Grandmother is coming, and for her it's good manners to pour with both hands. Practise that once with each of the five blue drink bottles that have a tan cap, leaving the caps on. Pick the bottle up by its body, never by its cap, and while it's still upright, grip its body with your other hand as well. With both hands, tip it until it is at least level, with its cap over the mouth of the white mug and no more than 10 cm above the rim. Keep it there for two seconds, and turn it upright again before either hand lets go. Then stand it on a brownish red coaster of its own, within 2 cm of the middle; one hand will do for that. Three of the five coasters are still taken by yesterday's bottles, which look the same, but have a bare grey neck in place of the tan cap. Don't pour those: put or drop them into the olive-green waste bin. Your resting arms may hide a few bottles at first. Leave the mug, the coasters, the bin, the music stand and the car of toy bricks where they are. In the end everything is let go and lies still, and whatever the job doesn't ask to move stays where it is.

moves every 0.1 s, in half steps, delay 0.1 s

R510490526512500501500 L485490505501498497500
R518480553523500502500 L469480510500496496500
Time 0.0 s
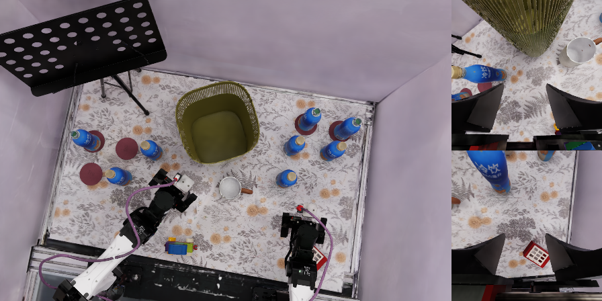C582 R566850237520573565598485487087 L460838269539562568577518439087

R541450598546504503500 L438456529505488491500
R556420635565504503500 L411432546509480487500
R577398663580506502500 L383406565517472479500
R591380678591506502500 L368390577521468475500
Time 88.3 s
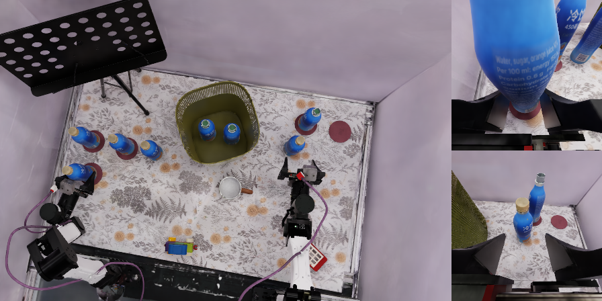C582 R562839289510519598599498490086 L374869282535510593594498465052

R502508499 L503494501
R502508499 L498492501
R502508499 L498494501
R502506499 L498494501
R502506499 L498494501
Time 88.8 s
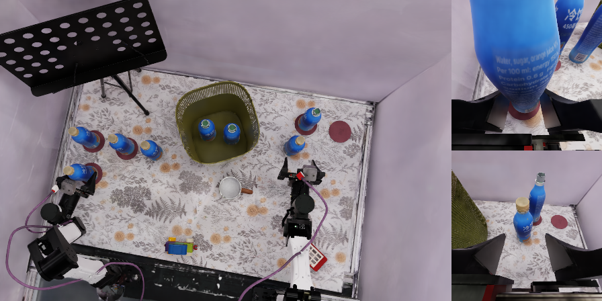C582 R562840288510520597599498490086 L374869282535510593594498465052

R502504499 L498494501
L500496500
hold
hold
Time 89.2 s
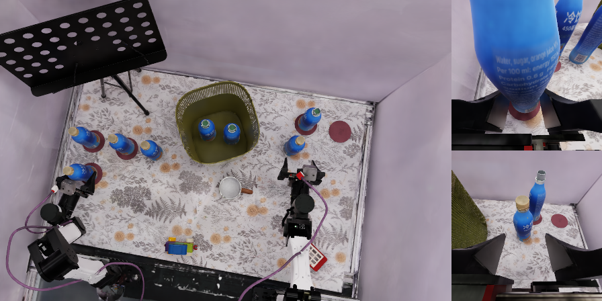C582 R562840288510521597599498490086 L374868282535509593594499465052

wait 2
R501506513 L501508502
R500512524 L500514504
R501530555503500501500 L501536502
R501542588505500502500 L502558499496500495490
R501542607512500501500 L502556499494500496490
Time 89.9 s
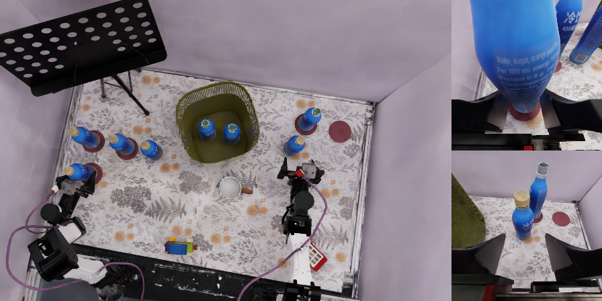C582 R562846291510524597600498490086 L374869282535509593594500465052

R500536610514500502500 L504540498494500496490
R499514589519500502500 L502526499494500496490
R501496570519500502500 L501526497493500494490
R500478542519502502494 L501526497493500494490
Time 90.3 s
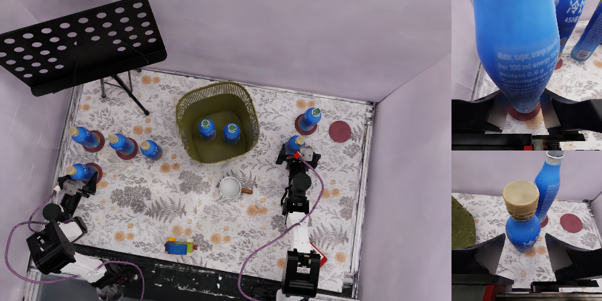C582 R563858305509525596600498491086 L374872282535509593594500465052

R498468529517502503494 L501526497493498494490
R498468521514502502489 L501526497493498494490
R498472519512500501493 L501524497491498495490
R498474519512500501489 L501508497491500495514
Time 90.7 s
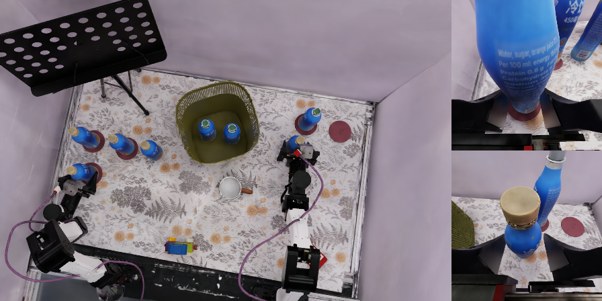C582 R563857306509523597600498491075 L374872282536508593593501464052

R498474519512500501493 L502492495491500495506
R499478516510500502489 L501494497494500496522
R498492510505500502493 L500492500497500497513
R499500503501500502485 L500502500497500497525
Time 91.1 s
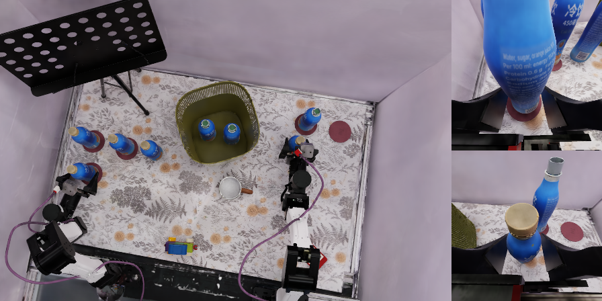C582 R563854309509518598600499491065 L374870282536508593593501464068

R498502501500500500489 L500506500495500498514
R500502500500500500460 L506510480490504493510
R502500499500500500460 L514514458484508490500
R502432499514500498460 L510498436483508486500
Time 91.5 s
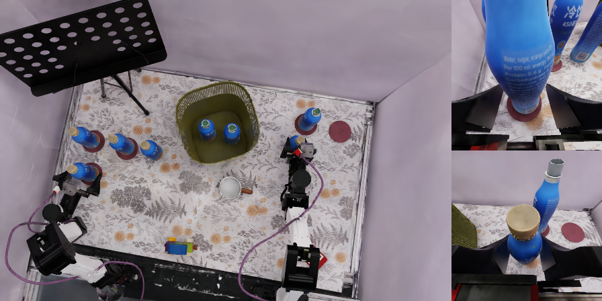C582 R562854309509518598600500491053 L375870282536508593593500464087

R501362497531500496460 L507482415482510484500
R501380497527500496460 L497466409484506485500
R501400497523500498460 L498466406484506485500
R500402500523500498490 L516488407481506482500
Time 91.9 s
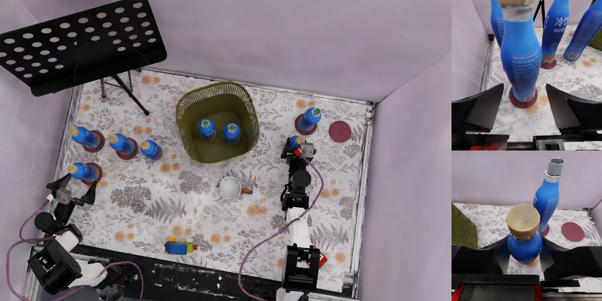C582 R562854308509519598600500491052 L371861272536508593593501464087

R501400502525500497490 L534508407475508479500
R501400502525500497490 L568522409472512478500
R501400502525500497490 L590526410470516479500
R501400502525500497490 L603520417472518482500
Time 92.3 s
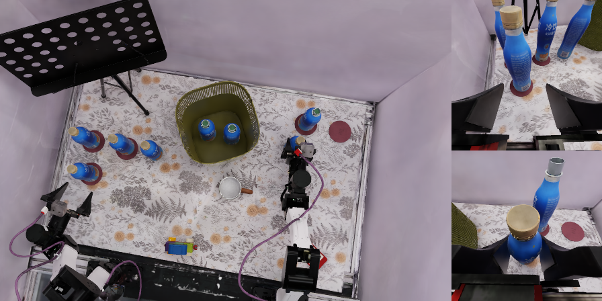C582 R562854308509519598600500491052 L373856263536511593593501463087

R501400502525500497490 L602516426474520486500
R478424481514492498490 L620518436474528486500
R456452461502484499490 L638520441474534486500
R429458427494476501490 L654512453482546489500
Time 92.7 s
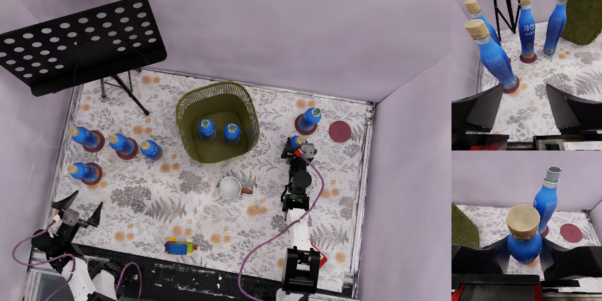C582 R561847307508515598600500492052 L388852255546517587588505453087

R409478403483468501490 L656506461488550492500
R391478379476462500490 L658500469490556492500
R384466369475458498490 L656498476489558490500
R383454360477458498490 L656484481492560488500
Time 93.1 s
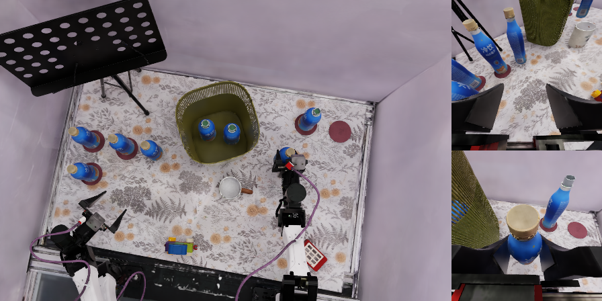C582 R547839292493522597600501507052 L413847252571516569568510427087

R384452360479458497490 L655464488499562489500
R390470362480464494490 L655462483501564488500
R396492365479470492490 L656460481503566488500
R393518369481470491490 L658466471501570488500
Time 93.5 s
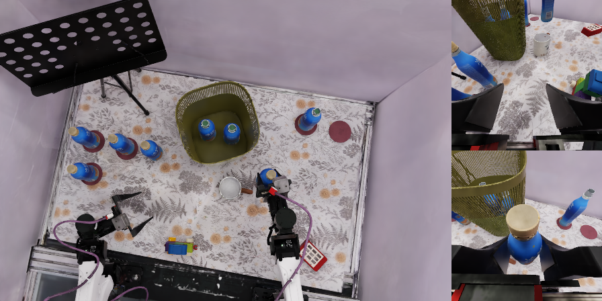C582 R527822272473522594596502527052 L440843248592512536535509407087

R392532376484472490490 L657472463501572488500
R386536387496472495490 L652476461499570489500
R380534399506474499490 L647480456497568488500
R387550413509476500490 L626488457496560491500
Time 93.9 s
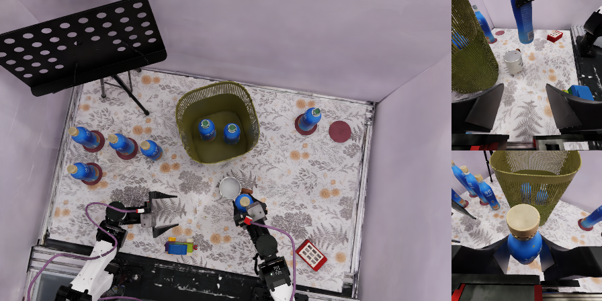C582 R509822253457524587590501544052 L463842243600509504503507400087

R395556430511480504490 L607496459493550494500
R424534460509486505490 L563510469488530499500
R449506484510492507490 L531522477483516506500
R477484508510500508490 L505522487484506508500
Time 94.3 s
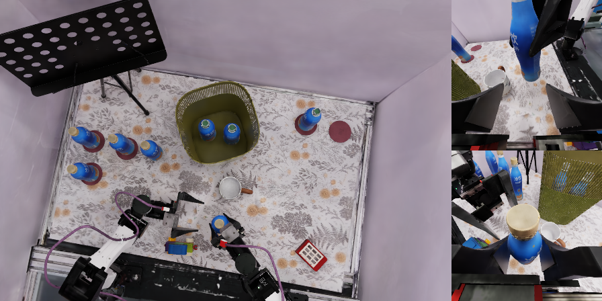C582 R490830237441524577579500561052 L480843238598506479479507403087

R491482518510506507490 L498516490485504507500
R495490518507506506490 L495514494487502506500
R496498515505506502490 L495514494487502506500
R496498515505504502490 L495514494487502506500
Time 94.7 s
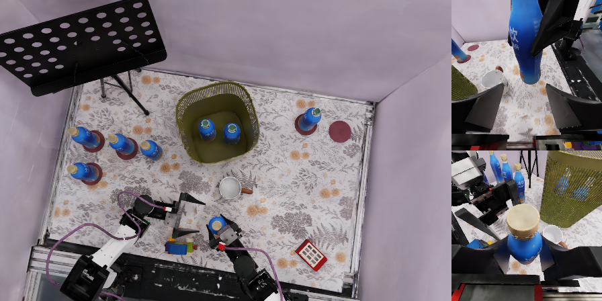C582 R490828238441521578580500560052 L480843238598506479479506402087

R497498517505504502490 L495514494487502506500
R498500514 L497514493487502506500
R498502510 L497512493489502505500
R501502506 L497510495491502504500
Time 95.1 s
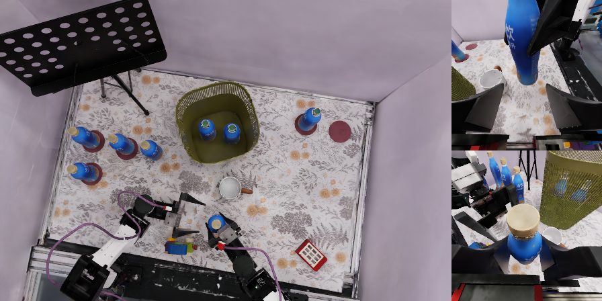C582 R489828239442519579581500559052 L480844237597506478478502402087

R502502504 L498506496495502503500
R503504501 L499504498
R502508499
R502508499
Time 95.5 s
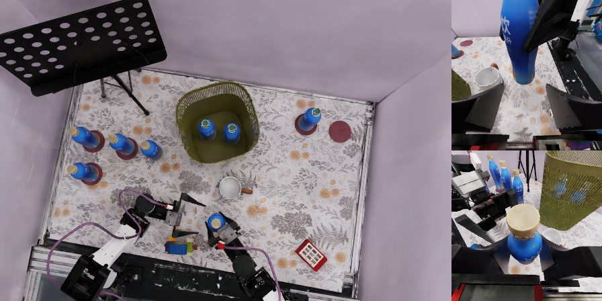C582 R489827240442517580581500559052 L480845237597507477477499403087

R502508499
R502508499
R502508499
R502506499
R502504499
hold
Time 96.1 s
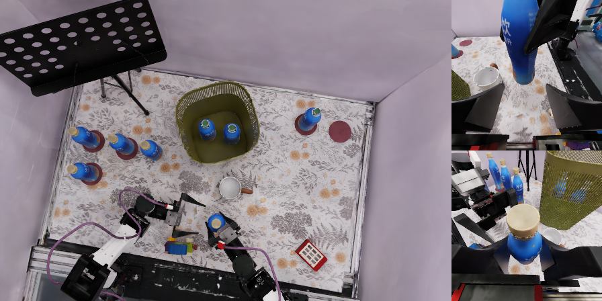C582 R489828240442518580581500559052 L480845237597507477477499403087

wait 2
L512498501
L522498499
L549498497
L574498492
L579498494504494500500
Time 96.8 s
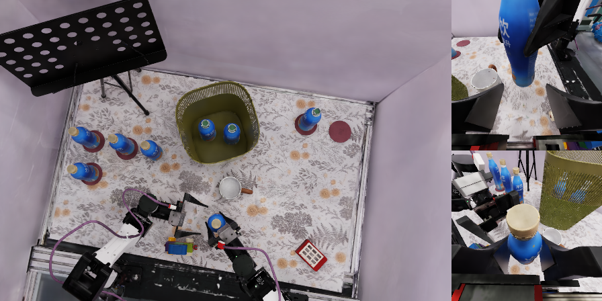C582 R489828240442518580581500559052 L485846235596507474474498403087

L572496500504492500500
L554494508505488497500
L544494510504490498500
L527498510502490499494
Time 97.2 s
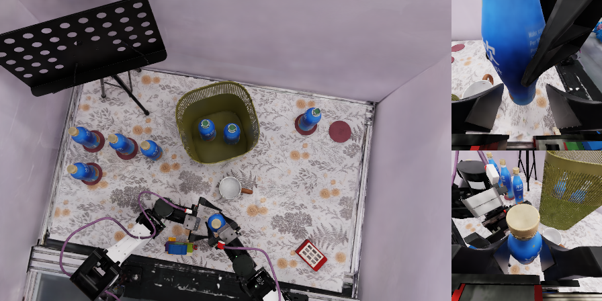C582 R489828240442518580581500559052 L494847233596508474474499403087

L514494511504492498494
L507492510503492497489
L504492509503494497494
L504492509503494497489
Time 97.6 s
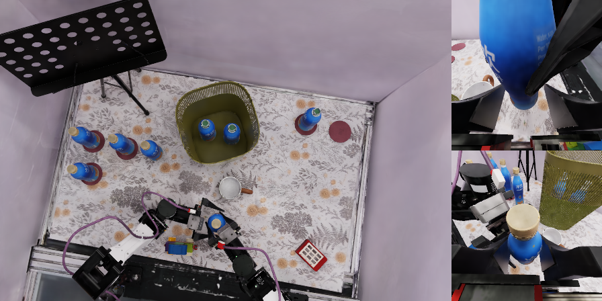C582 R489828240442518580581500559052 L496847234597509475475499403076

L505492506503496497493
L504494505502496499489
L503496503502498499493
L503496501502498499485
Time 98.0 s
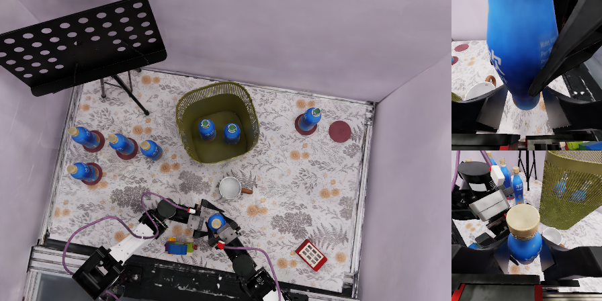C582 R489828240442518580581499559052 L496846234597508477477500403064

L502496499502500499489
L501496502502500499460
L502496504502498499460
R494502501485496507490 L497492499489500505460
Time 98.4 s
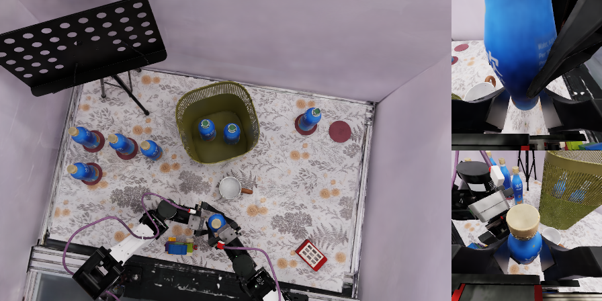C582 R489828240443518580581499558052 L496846234597508477477500403053

R489504501470490512490 L493490494475502512460
R489510501446486521490 L487494486451500523460
R487514500427482527490 L481496478431500532460
R486516498413480536490 L477500473415500539490
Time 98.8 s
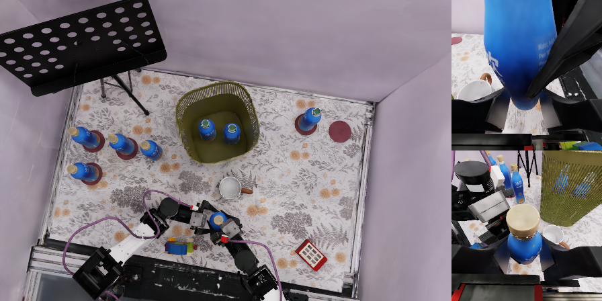C582 R490829241441525577581510558052 L497847233597511476478487403052

R487516495405482542490 L472504469404500544490
R487516495400484546490 L471500467400500546490
R489514494398484547490 L471494467396500546490
R490510492399486549490 L472488469396500546490
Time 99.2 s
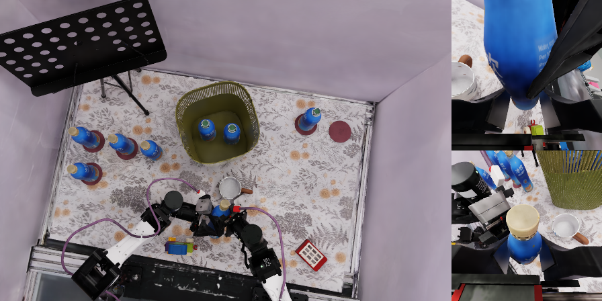C582 R492832246432543560573550547052 L495846231594519472488443419052

R492510493399488549490 L475482470395502544490
R493510490397490548490 L477478473394504542490
R493510490397490548490 L477474475391504541490
R492508488394492547490 L478470477391504541490
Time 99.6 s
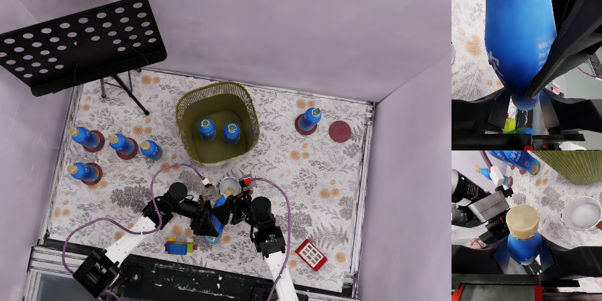C582 R493837250422549539560578521052 L494843230591523466503414449052

R494506487394492547490 L481464478390504542490
R496506486399494544490 L484464481396506537490
R497506488405494542490 L488464484401506535490
R494506483422494532490 L491472480423508525490
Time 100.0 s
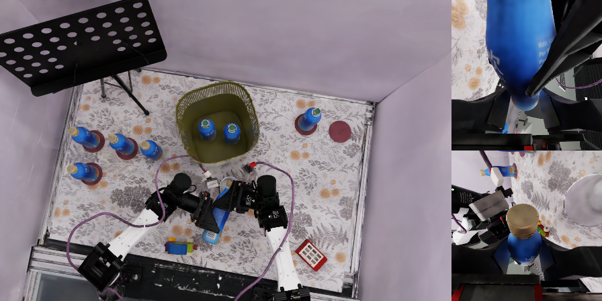C582 R493842252414547519545588487052 L494840231588523460520403488052

R491506480438494524490 L493476479444508517490
R491500476458496513490 L492480477462508509490
R492498473470498507490 L490484478476508505490
R493496475474498505490 L491486480481508502490
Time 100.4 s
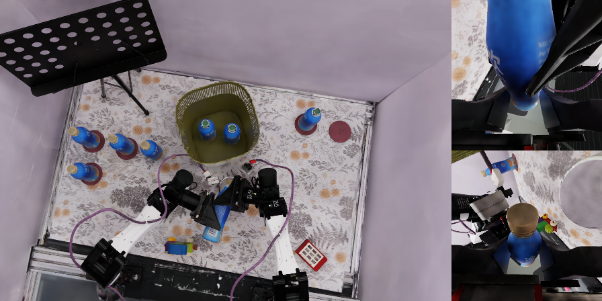C582 R492844252411544512540588475052 L494840231588523458526404503052

R495496476477498506490 L491488480483508501490
R496496478477500506490 L491488480483508501490
R496496478477498506490 L491488480483510501490
R496496478477498506490 L491488480483510501490
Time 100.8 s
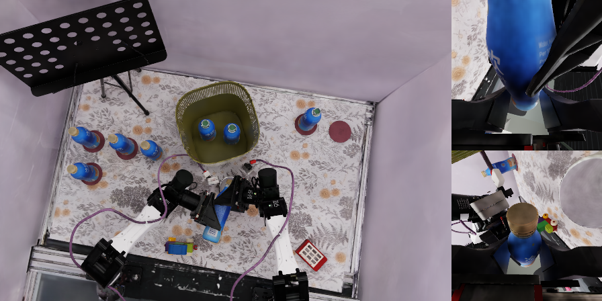C582 R492844252411544512540588474052 L494839231588523458527404504052

R496496478477498506490 L491488480483510501490
R498496477478498506490 L491488480485508500490
R497496479480498505490 L492492482487508500490
R498498481484498503490 L492494484490508498490
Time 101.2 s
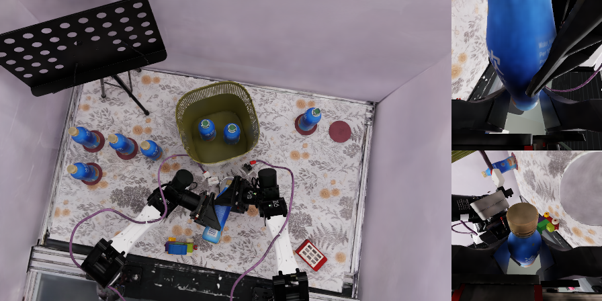C582 R492844251411543510539587470052 L494838231587521456528404508052

R500498485488498503490 L493498485495506498490
R499498487493498503490 L495500489497506499490
R500498491495498503490 L496502491
R499500494 L497504493
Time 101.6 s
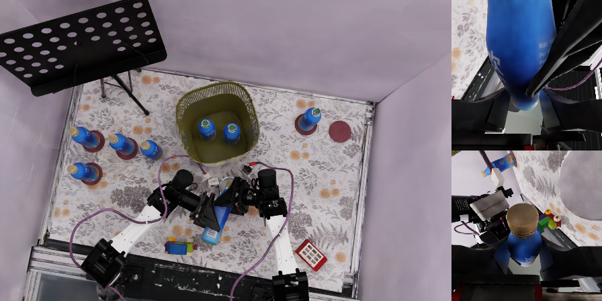C582 R492844250410543508538586466052 L494837230586520454528405511052

L498504496
L499504498
L500504500
L501504502
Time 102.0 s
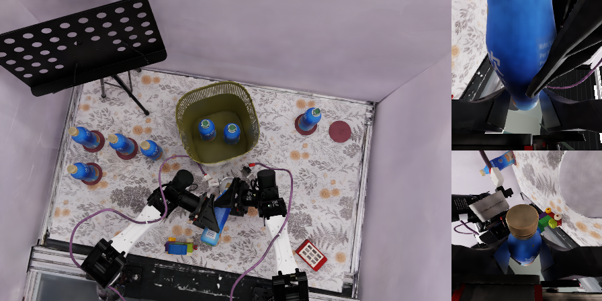C582 R491844249410543507539585465052 L493837229586519452528405512052

L501504502
L501504502
L502502504
L502502504
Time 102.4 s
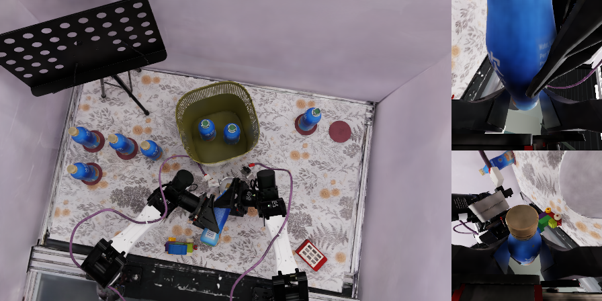C582 R491844249410543507539585465052 L493838228586519452528405511052

L502502504
L502502504
L502502504
L503502503
L503502503
L503502503
R501504497 L501500502
R500510491497500499490 L499498498500502500490
R500504496 L499500498
R500496500502500499490
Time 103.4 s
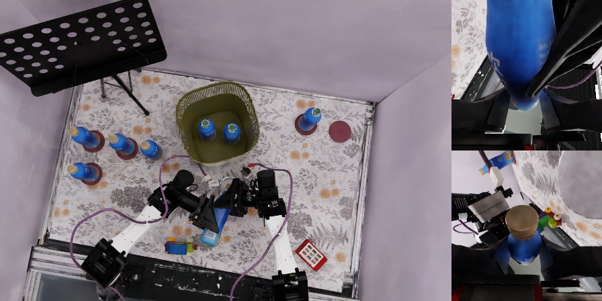C582 R491845248410543506538586465052 L493838228585520451528405511052

R501494502
R501494502
R501494502
R501496502 L501496502
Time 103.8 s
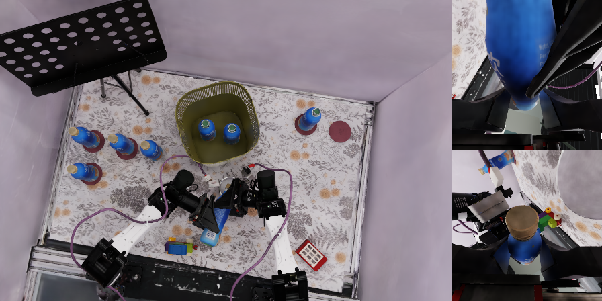C582 R491845248410543506538586465052 L493838228585520451528405511052

R498502501514500491490 L500508496515498495490
R496508500527500483490 L500520491529498491490
R498500505551504472490 L502526490554498479490
R504488514572508465490 L502528490574498470490
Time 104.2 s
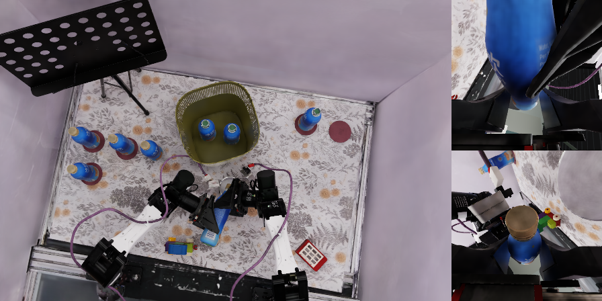C582 R491846248410544508540587470052 L493841228585521452526404505052

R508468516590512456490 L504520494592498462490
R508454523600514454490 L507514501603496457490
R509450524605514451490 L509512509607496455490
R510448526608516452490 L512512516609496454490
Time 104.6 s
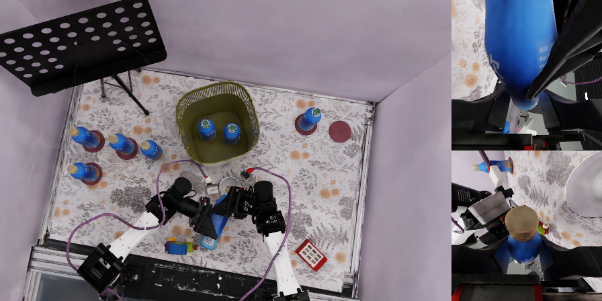C582 R491841246419552527554584503052 L493844225588523459510406468052

R510446526608518452490 L513510523610496451490
R513440527611518453490 L515506528611494449490
R513434527613520454490 L513498534611492449490
R513426527616520455490 L516490539612492446490
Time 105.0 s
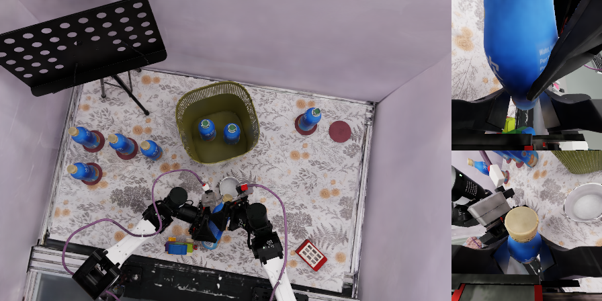C582 R491838243428552546568567530052 L493847225591522465494424436052

R512418525617522457490 L516488543610492447490
R513412523618522459490 L515486546608492448490
R509416515610520462490 L513480547600490449490
R508420507605516465490 L509474544592490451490
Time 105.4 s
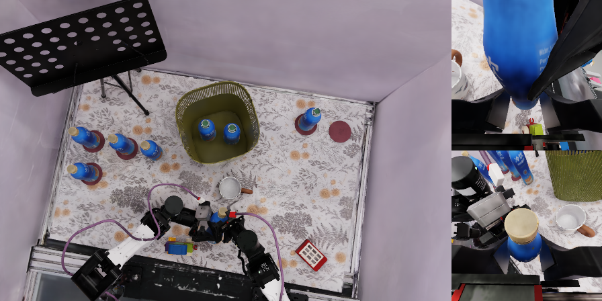C582 R490835239438540567579531554052 L495851227595517472480465409052

R502398508587514478490 L503490536568492462490
R505404515567512487490 L504490531546492472490
R508410523548512495490 L501492526529492482490
R509414524541512503490 L497494521517492490490
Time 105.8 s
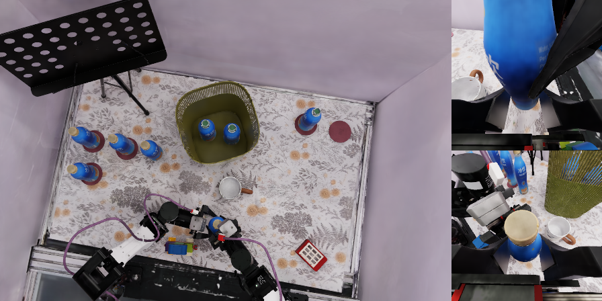C582 R489833237441533574580508560052 L496850230596511475476490403052

R506414523538512507490 L495494518514492491490
R506416523536514507490 L495494518512492492490
R506416523535514508490 L494496516510492493490
R507418525533514509490 L495496513508492494490
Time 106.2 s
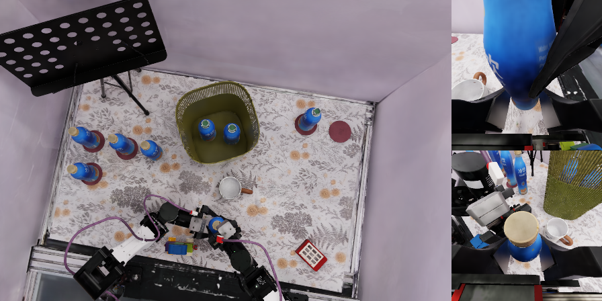C582 R489832237442532575580505560052 L496850230596510475476494403052

R507424525530514513490 L494500511504492498490
R508428527526514514490 L494504511501494502490
R508434527523514516490 L495508509497494503490
R507436525521512517490 L494512507495494504490
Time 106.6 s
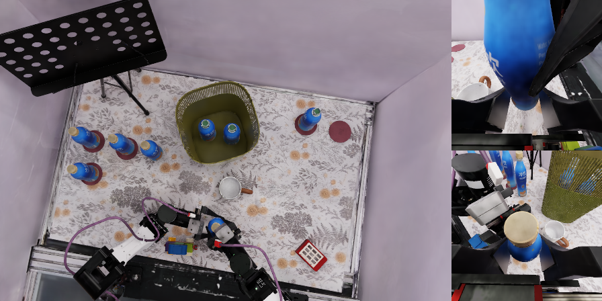C582 R489830237441529576579500561052 L496848231597507476476500403052

R507440525518512516490 L494512505494494505490
R506442523516512517490 L495514503493496508490
R506444522516512517490 L494518501491496509490
R503448521514510516490 L496520500491496509490
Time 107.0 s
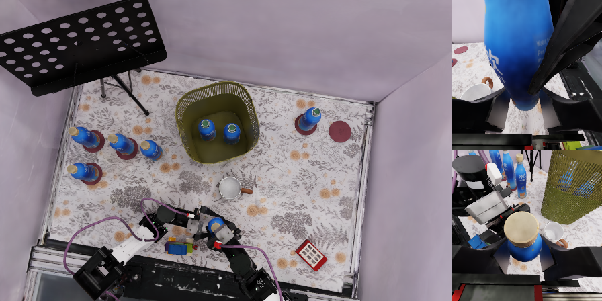C582 R489829237441528576579499561052 L496847231597506477477502403052

R503450521514510516490 L496520500491496509490
R503452521514510516490 L496522502489496510490
R503452521513510514490 L496522502489496510490
R501504502504506505490 L505496502497498503490
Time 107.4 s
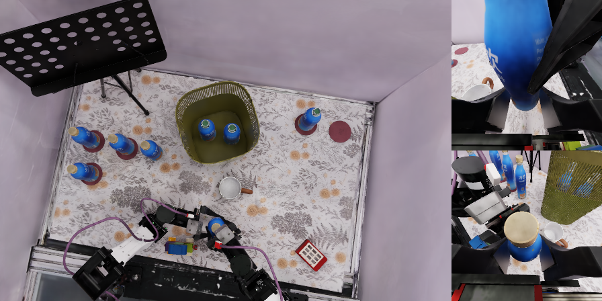C582 R489829237442528576579500561052 L496847231597506477476502403052

R499556483495500494490 L515468504505498496490
R498534490501500497490 L510486502500498500490
R496512500503500501490 L504504500495496504490
R495514503 L503506503494496505514
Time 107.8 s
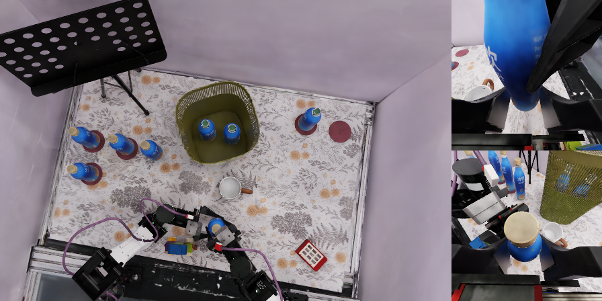C582 R489828236443526578581499559052 L496846231597505476475504403052

R494516501 L505506502494496505506
R494516501 L505508502494496505523
R489524494500490496490 L504508498490498507514
R484530490498486492490 L475520485483504510524
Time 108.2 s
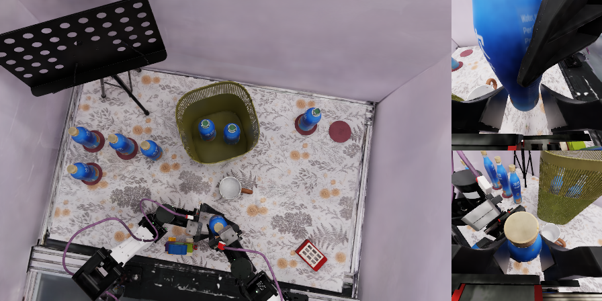C582 R491824239448521583585502552052 L496846232597506478478506403074

R479542483494480487490 L450528477479508512513
R479546483494480487490 L413524494481504511509
R481548482493480485490 L392504510486500504500
R497530493494484487490 L382486559496464500500
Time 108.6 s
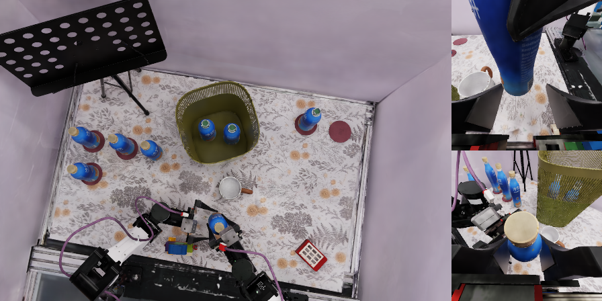C582 R491823239447519583584501553052 L488852233597510479479499402087

R511516499490486489490 L380478602505428496500
R547520520487494486490 L379484620505400497500
R578524535483502482490 L379490633505384497500
R610512553483512482490 L386494630504378494500
